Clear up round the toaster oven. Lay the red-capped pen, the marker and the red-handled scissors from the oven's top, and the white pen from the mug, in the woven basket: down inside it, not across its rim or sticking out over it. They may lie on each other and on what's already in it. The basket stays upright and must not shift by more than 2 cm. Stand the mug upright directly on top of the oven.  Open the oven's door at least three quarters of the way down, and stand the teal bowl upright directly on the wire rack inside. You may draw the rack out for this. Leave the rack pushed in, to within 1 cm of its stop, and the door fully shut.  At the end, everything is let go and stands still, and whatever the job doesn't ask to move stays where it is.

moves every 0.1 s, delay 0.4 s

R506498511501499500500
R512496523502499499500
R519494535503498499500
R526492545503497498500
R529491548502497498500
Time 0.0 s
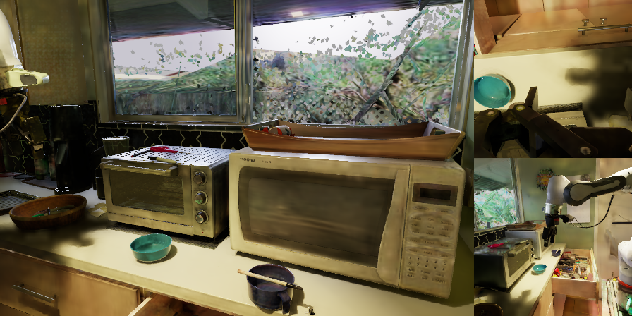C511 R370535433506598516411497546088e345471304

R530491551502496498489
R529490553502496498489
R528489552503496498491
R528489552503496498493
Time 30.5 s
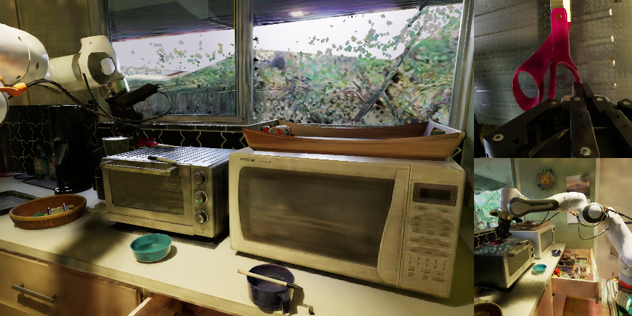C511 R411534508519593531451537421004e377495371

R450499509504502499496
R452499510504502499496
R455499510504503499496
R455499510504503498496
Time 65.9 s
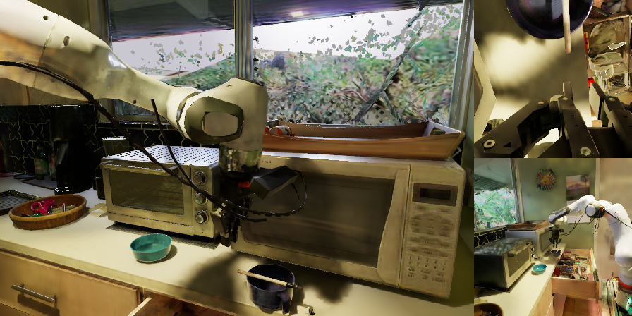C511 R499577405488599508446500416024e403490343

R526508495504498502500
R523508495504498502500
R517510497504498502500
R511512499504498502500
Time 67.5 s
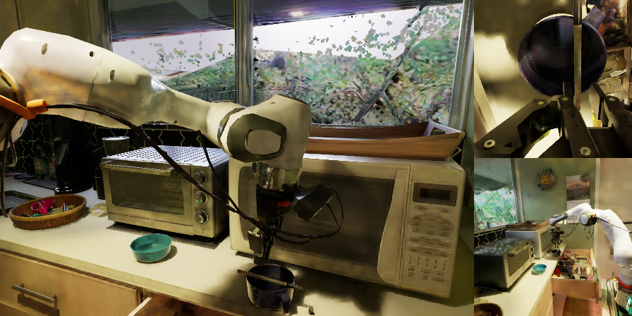C511 R512585400485599506447498415024e415502345

R504502501503500500500
R501501503
R499500504
R499499503
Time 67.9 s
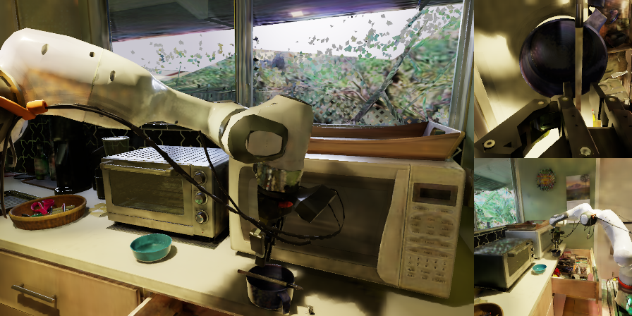C511 R514586400485599509448500415024e415502344

hold
hold
hold
hold
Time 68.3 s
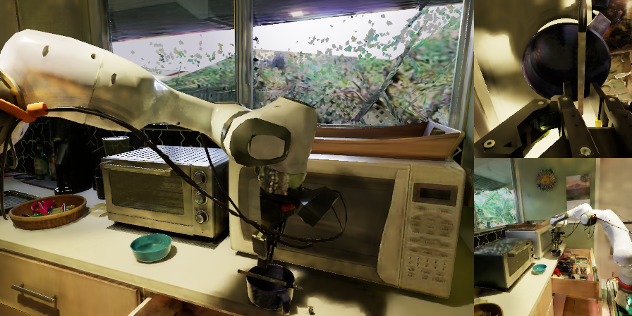C511 R514586401485598510448501415024e416502344

hold
R505503492501496499500
R510505485501491499500
R509511487501491499500
R506517492501494499500
R501521499500496500500
R497523503
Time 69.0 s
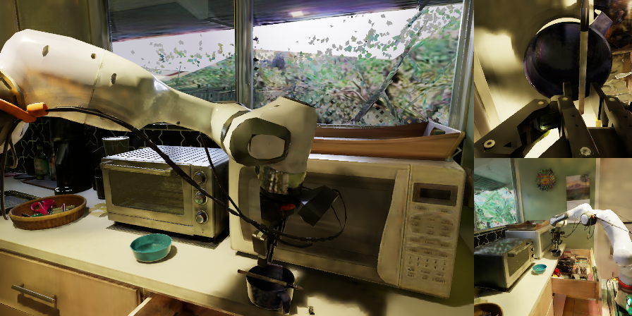C511 R515586400486598511451502413024e416502344

R495523503
R495521502
R495515500
R495509498
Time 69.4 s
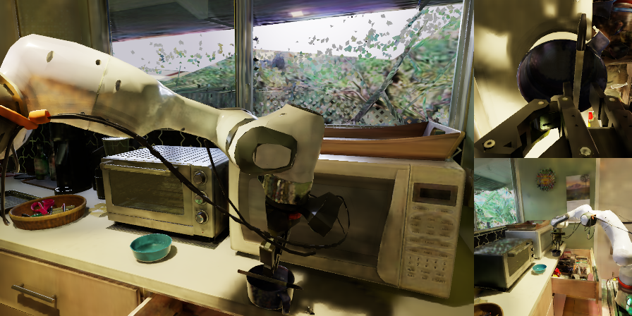C511 R516591398485598511455503411024e418504343

R495504498499499499477
R495502497499499499477
R495501497499499499480
R494502497499499499489
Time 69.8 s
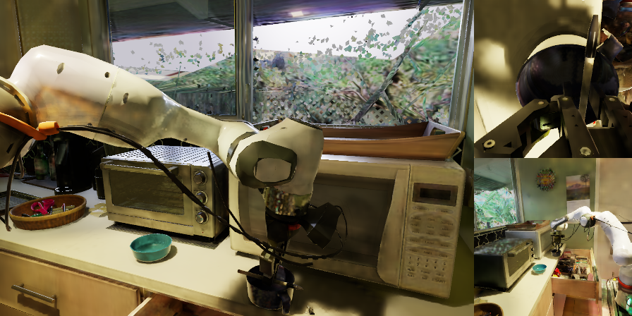C511 R517596399485598511455503411024e419506344

R494491497499499500494
R494480497499499500494
R494476497499499500494
R494474497
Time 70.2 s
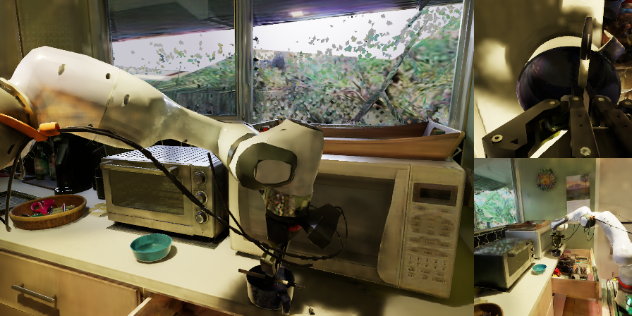C511 R517596399485598511455504411007e419506344

R493480496
R493487495
R494493495
R494496495
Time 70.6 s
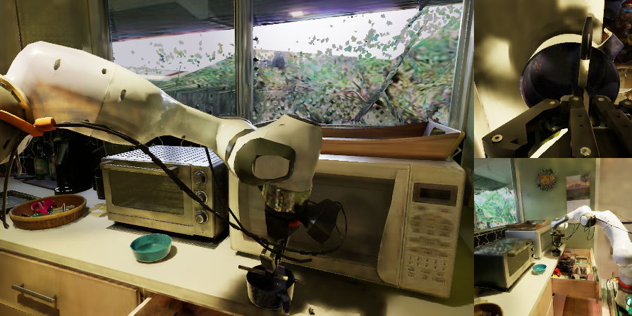C511 R517592399487598512455505411007e418504343

R494496495
R494496495
R496495496
R498495497
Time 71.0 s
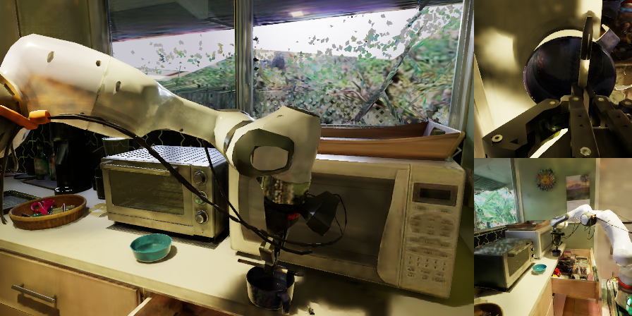C511 R517590399487598512456505411007e417503343

R499496499
R500498500
hold
hold
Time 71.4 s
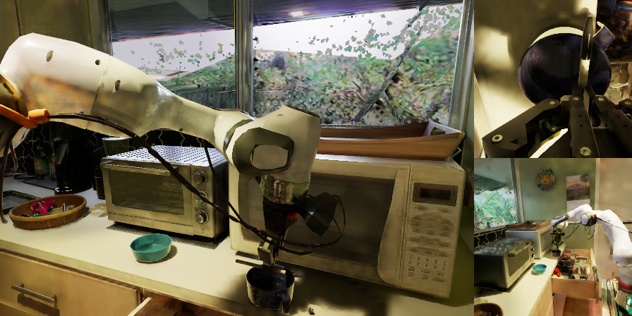C511 R515590398485598511456503410007e417503343

hold
hold
hold
hold
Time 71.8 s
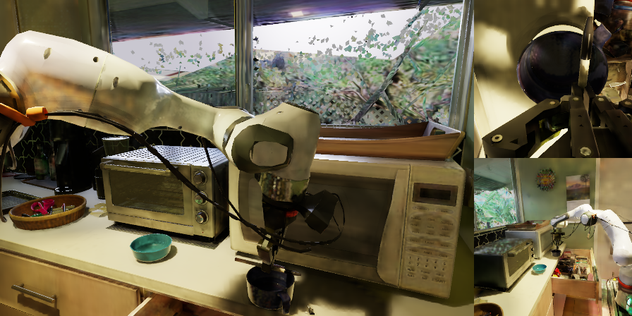C511 R515589398485598510456503410007e416502343

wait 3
R493491504
R485481508500501500494
R475473513
R466467515500502500494
R458470515
R452475514
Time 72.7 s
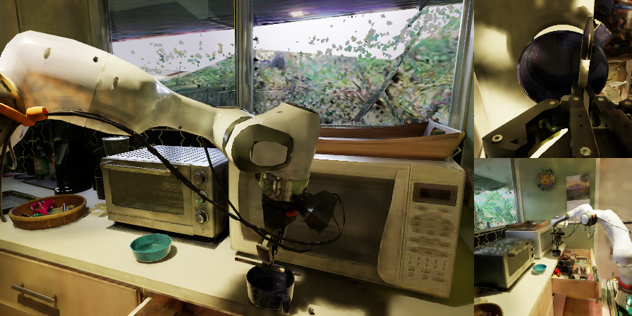C511 R514588399485598511455503411007e415501343

R448484512499502500494
R447492511
R449497511
R450499511500502498494
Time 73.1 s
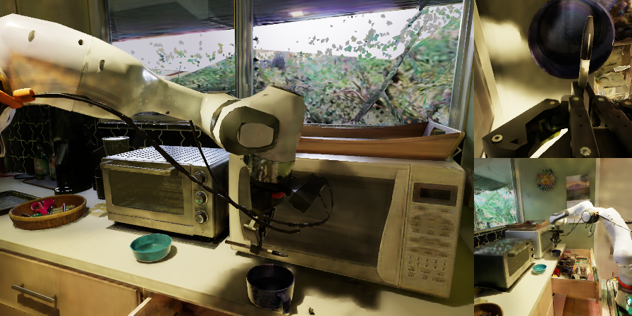C511 R506579405485598511454503411007e410496343

R450500511501502498494
R451500511501502497494
R451500511501503497494
R451499512501503497494
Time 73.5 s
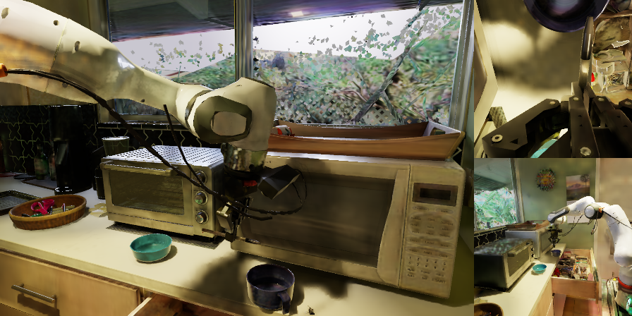C511 R490577412484598510453501412007e401488342

R451499512501503498494
R452499512502502498494
R452499512502502498494
R453499512502503498494
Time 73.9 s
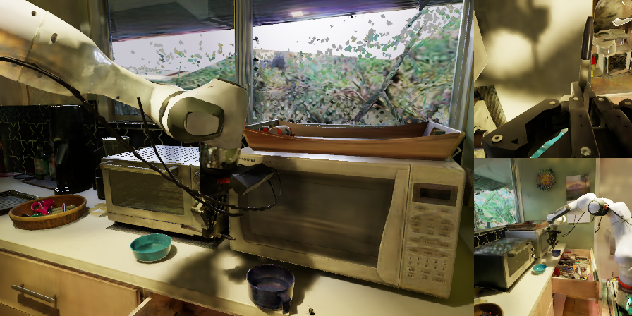C511 R476577417484598510452501412007e393483341

R453499513502503498494
R453499514503503498494
R453499515503503498494
R453499515503503498494
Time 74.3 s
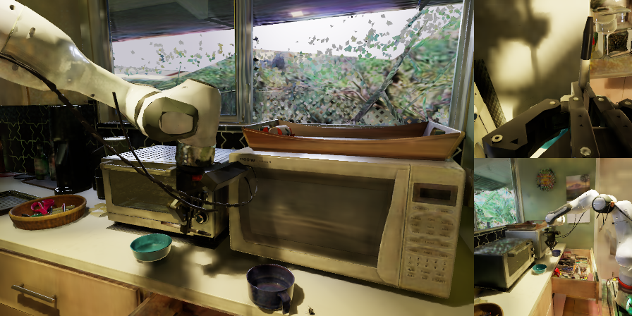C511 R464576422484598509451500413007e386479339

R452499515503503499494
R453499515503503499494
R453498515503504499494
R454498516504504499494
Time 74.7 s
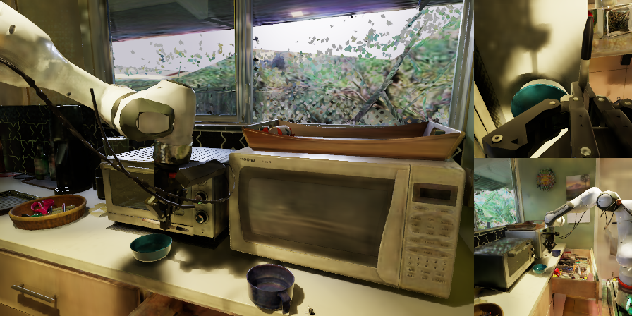C511 R450576427485599509450500413007e380476338

R454498516504504499494
R454499516504503499494
R454499516503503499494
R455499516503503500494
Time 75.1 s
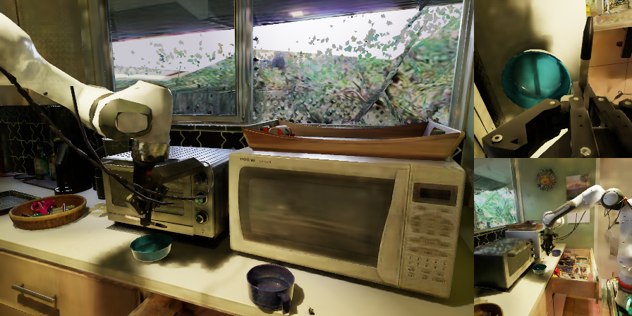C511 R435576433486599509448500414007e374474336

R455499517504504500494
R456499517504504500494
R456499517504504500494
R456499518503503500494
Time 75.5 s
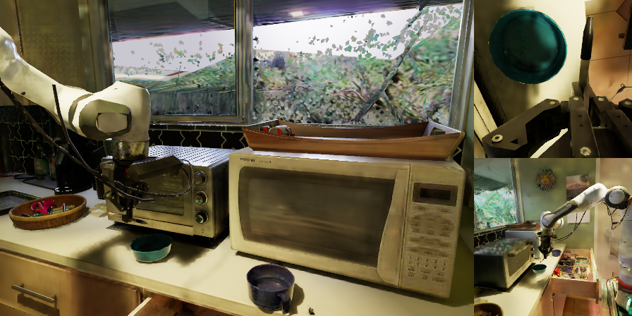C511 R422576438486599509448500415007e370473335

R456499519503503500494
R457499519503503500494
R457499519503503499494
R457500520503503499494
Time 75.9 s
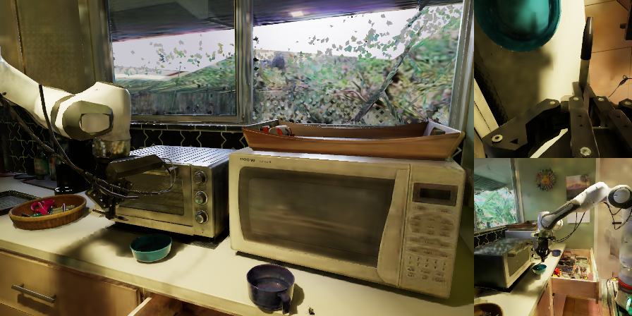C511 R407576444486599509446500416007e366473335

R459500520503503499494
R460501520503503499494
R461502521503503499494
R462503523502503499494
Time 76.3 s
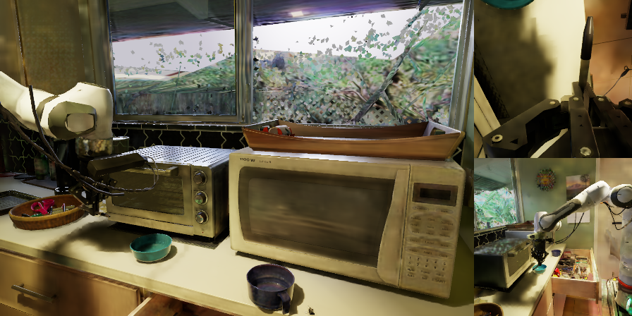C511 R393575451486599510444501417007e364473336

R462504525502503499494
R462504528502502499494
R463504531502502500494
R463503534502502500494
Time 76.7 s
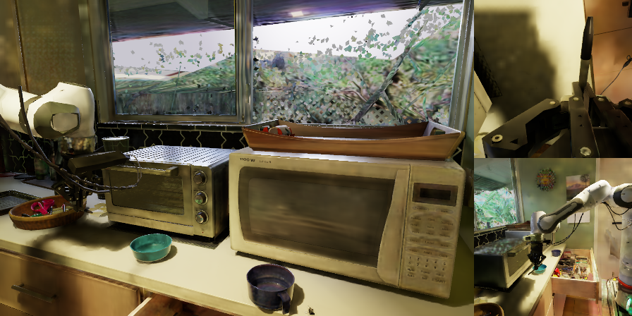C511 R381575455487599511443501418007e363473337

R463503536502502500494
R462504537502502501494
R461504538502502501494
R461505538502502501494
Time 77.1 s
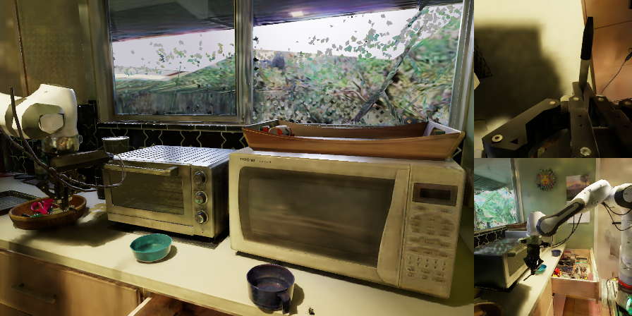C511 R369575460488599511441502419007e362474340

R462505539502502501494
R462505540502502501494
R462506541502502501494
R462506542502502501494
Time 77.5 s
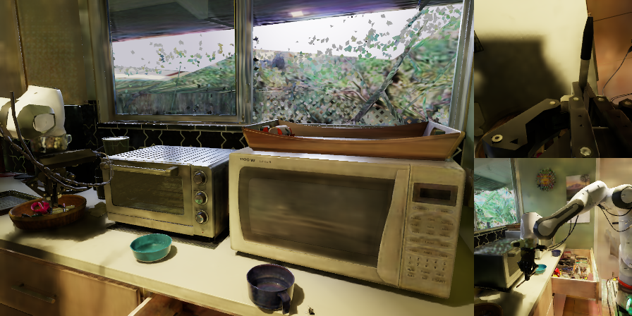C511 R355576468489599511440502420007e363476346

R461507542501502502494
R461507543
R462507542501502502494
R463508542
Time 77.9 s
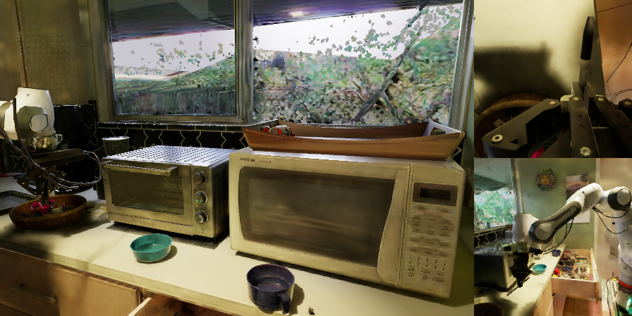C511 R345577476490599512439503421007e363479352

R463508542499502501494
R464509542
R464509543499502500494
R465511544
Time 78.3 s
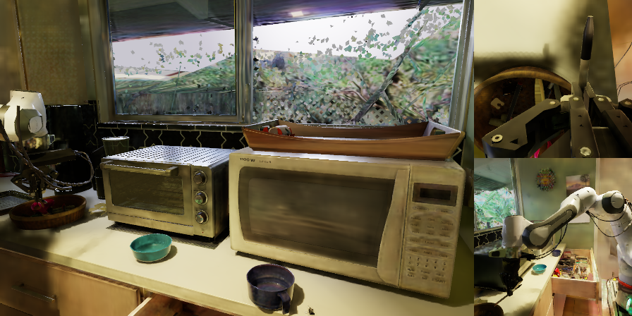C511 R332578487489598514437504422007e362485363

R465511543500502500494
R468517541
R472523538
R482520529
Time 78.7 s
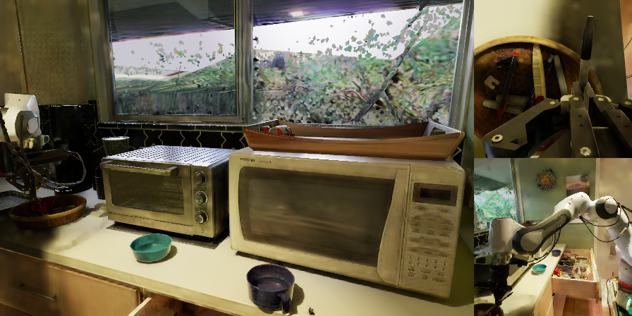C511 R321580496489598514436503423007e360493372

R488524523
R493524518
R495522514500501499494
R496521512
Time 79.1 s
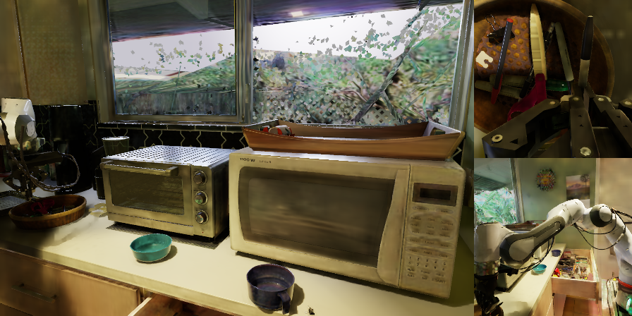C511 R314584503488598514436503424007e357501379

R497518510
R497516510
R498514510
R498513510
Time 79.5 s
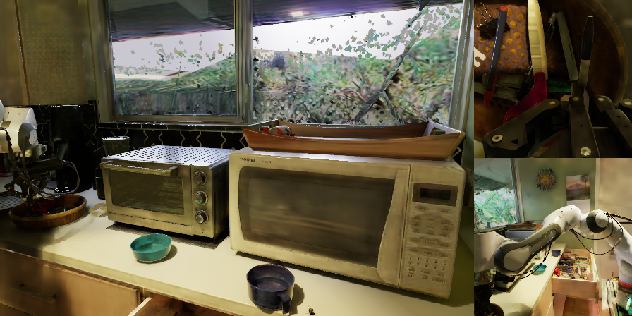C511 R312590505488599512435502424007e356506383

R498512510
R497513510
R497511509
R497509509
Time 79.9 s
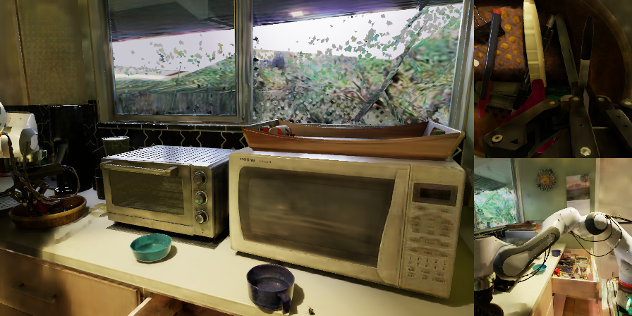C511 R312594505489599511435501424007e355508384

R498506509
R498505509
R498504509
R498504508503500500517
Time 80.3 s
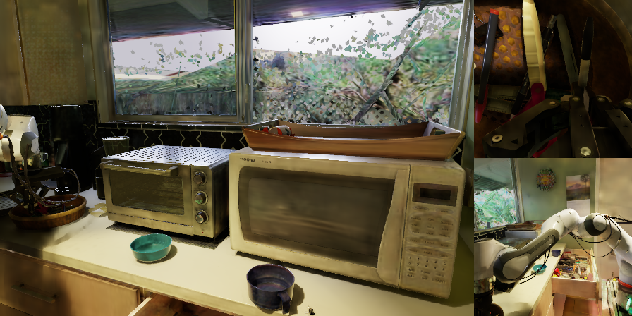C511 R312597506488599511435501424007e355509385

R498504507502500500517
R499503505501500500517
R500501503501500500508
R500500502
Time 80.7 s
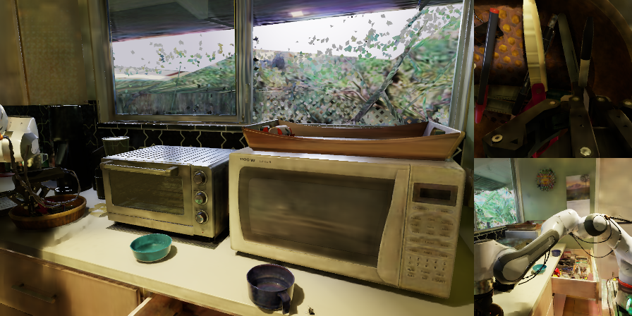C511 R312597507489599513435502424007e355510385

hold
hold
hold
hold
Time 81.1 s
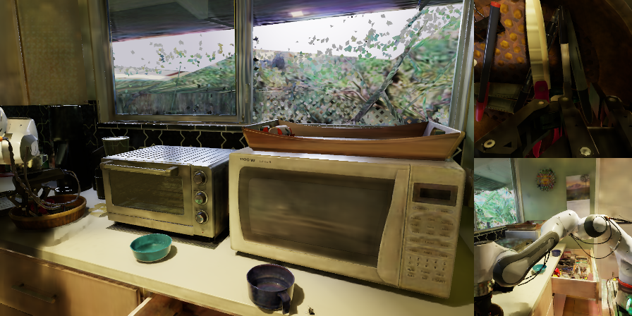C511 R312598508489598514435503424024e354510386

R501486498
R502473497
R509462491500502500500
R514456482499503501500
R523460470498506502500
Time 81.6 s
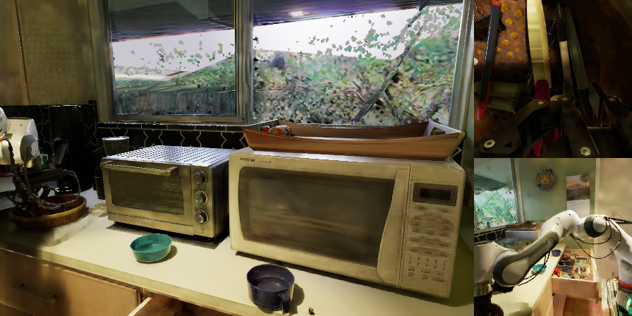C511 R312598508489598514435504424024e354510385

R531468459498508503500
R536478450498510503500
R538484446499511504500
R537488444500511504500
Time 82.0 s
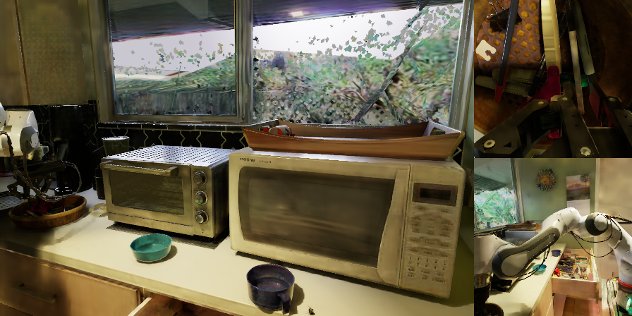C511 R314587510489598518433506426024e356506383

R538490443500512503500
R539492443500512503500
R538492444500512503500
R539494446501512503500
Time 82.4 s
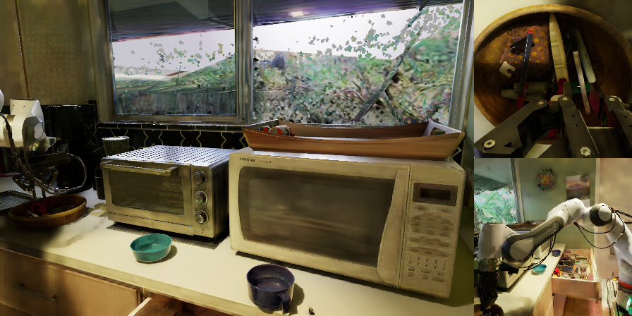C511 R326580502487597521424504435024e360494373

R540496448501512503500
R540498449501512503500
R541500451501511503500
R543501453502511503500
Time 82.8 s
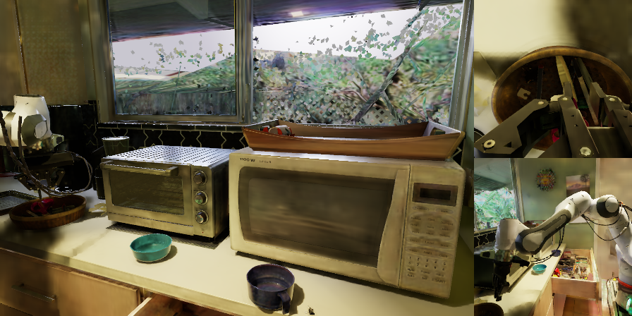C511 R337578494487596524418503443024e363486363

R543502455502510503500
R545504457502510503500
R545506458502510502500
R545507460502510502500
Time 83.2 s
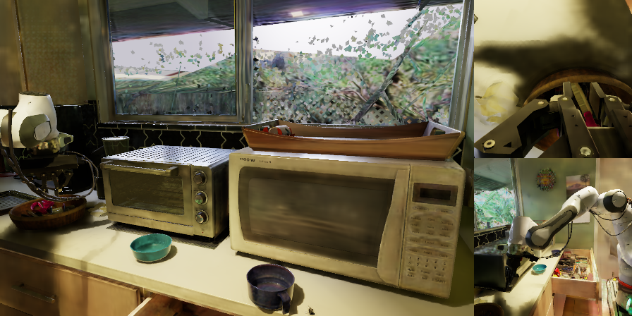C511 R350576484486595528410500456024e364479352

R545508461502510502505
R545508461502510502505
R544507462502510502500
R544507463502510502500
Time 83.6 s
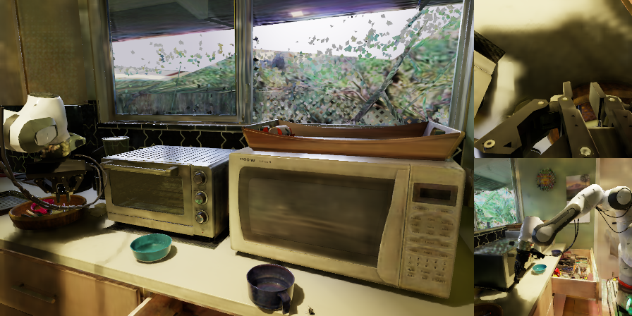C511 R364577478486594533406498466024e363476346

R543507463502510502500
R543508464502510502500
R543508464502510502500
R543508464502510502500
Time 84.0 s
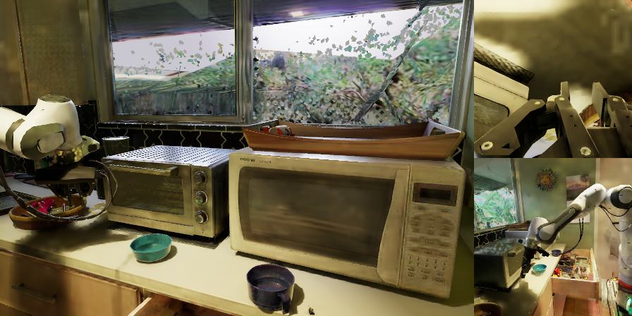C511 R378578472488592536403496478029e364474341

R542508464502510502500
R541508464502510503500
R541508465502510503500
R541507466503510502500
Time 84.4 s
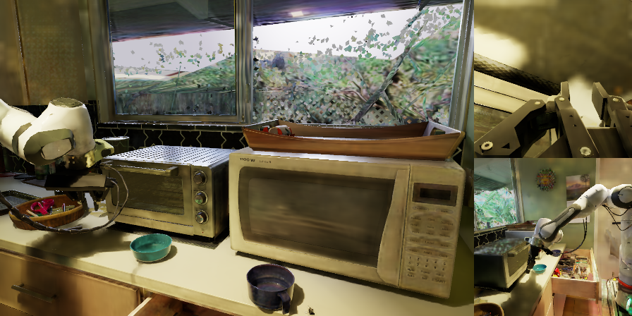C511 R390580466489591540401494487029e364473338

R541507466503510502500
R540508466502510502500
R539508466502510503500
R540507467502510503505
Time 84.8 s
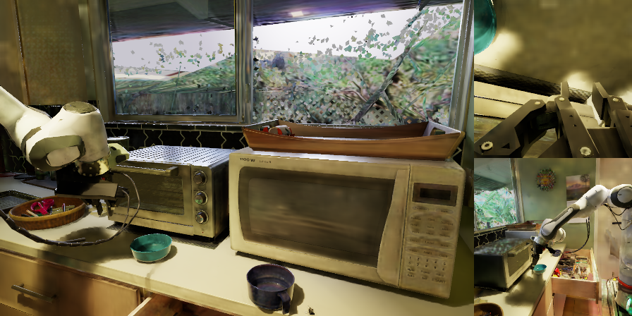C511 R404581460491590543400491499029e365473336

R540507467503510503505
R539508468502510502500
R539509469502510502500
R539510470502510503500
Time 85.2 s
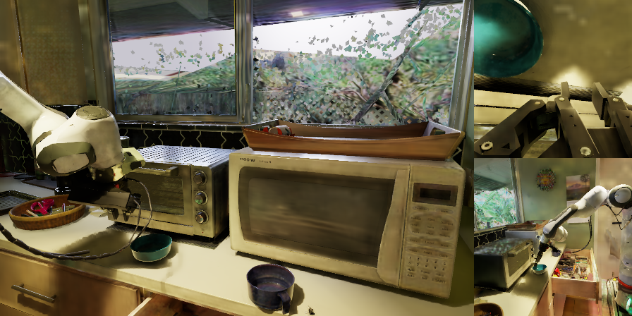C511 R420582453494588547401487511032e367473335

R539511471503510503500
R538513473502510503500
R535514477502509503500
R528513482502507502500
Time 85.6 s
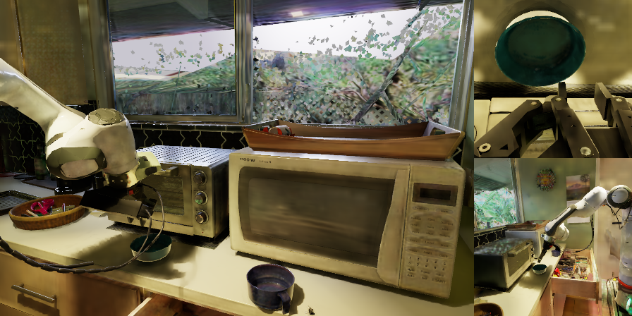C511 R433583447497586550404484522034e369473335

R522515490502505502500
R518516495501504502500
R515517498501503501500
R513517499
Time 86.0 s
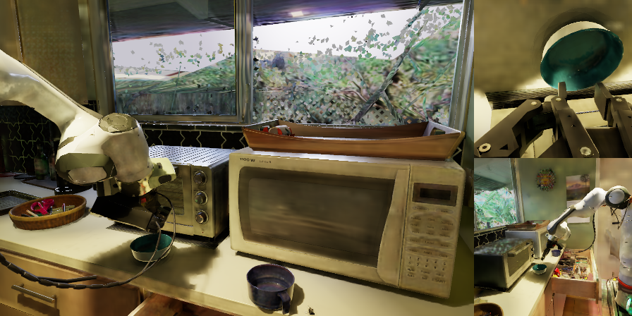C511 R443585441500586552407481530034e372473335

R511515499501502501500
R509513498
R507512499
R505512500
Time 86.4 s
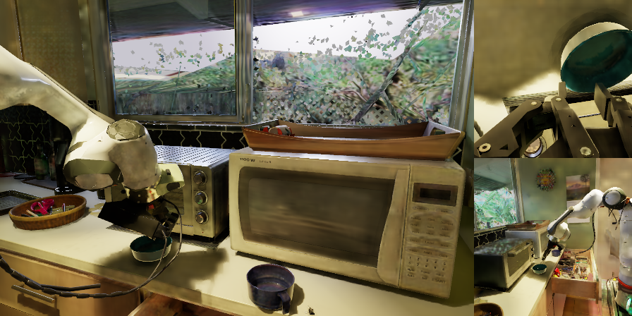C511 R447588440501585552408480534034e374474337

R503512501
R502511500
R501509499
R500507498
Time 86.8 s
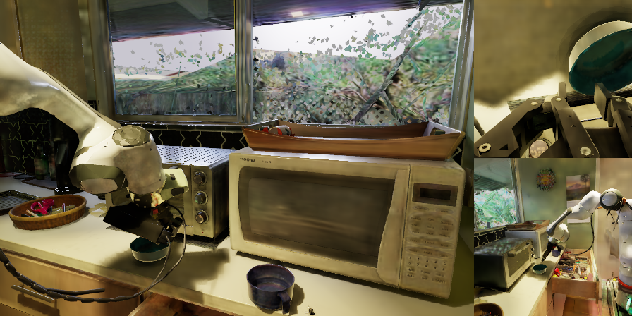C511 R449590441501585552409479535034e376476339

R499506498
R499505498
R499505498
R499504497
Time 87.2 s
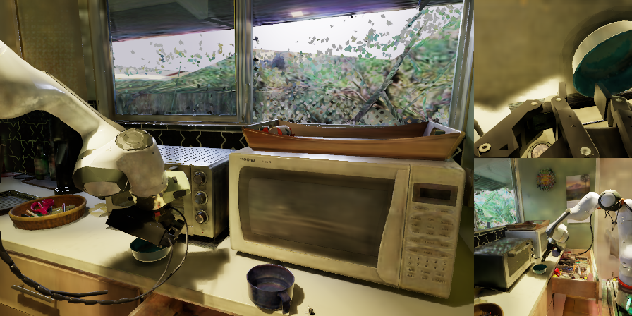C511 R450592441501585552409479535034e378476340

R499502497
R499501497
R499500497
R498500498
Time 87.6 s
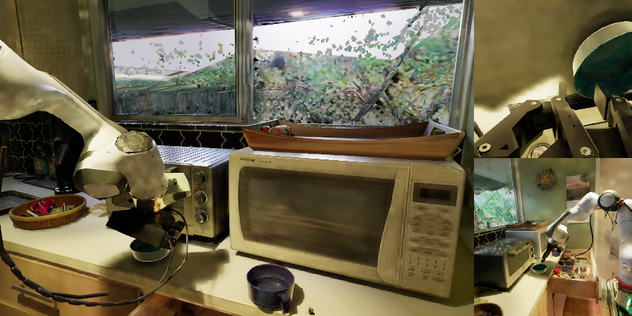C511 R450593442501585553409479535034e378477340

R498500498
R498500498
R498500498
R499499498
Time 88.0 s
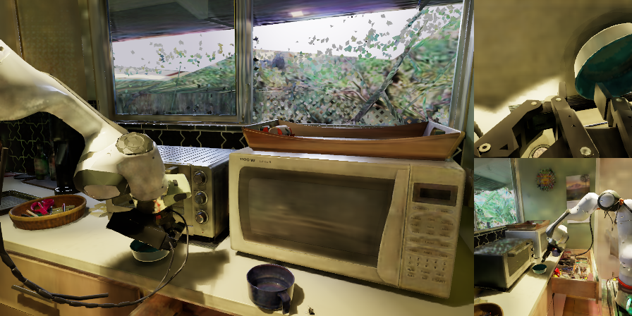C511 R450593441501585553409479535034e378477340

R499499499
R499498499
R499498499
R500506502
R500515505
R500521509
R501526512
R503527515
